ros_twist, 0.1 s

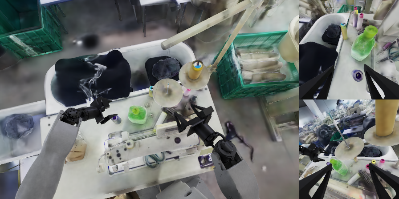R 364 -237 337, 93 2 -36, -10 -95 -31, 89. L 581 14 186, -11 -74 -66, -99 17 -2, 72. Camera 329 -40 1041, 21 -14 -97, -55 -83 0

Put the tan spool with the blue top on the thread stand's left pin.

right_twist: {linear: {x: 0.000, y: 0.000, z: 0.000}, angular: {x: 0.00, y: 0.00, z: 0.00}}
right_gripper: {position: 0.089}
left_twist: {linear: {x: 0.011, y: -0.097, z: 0.041}, angular: {x: -0.02, y: 0.00, z: -0.05}}
left_gripper: {position: 0.074}
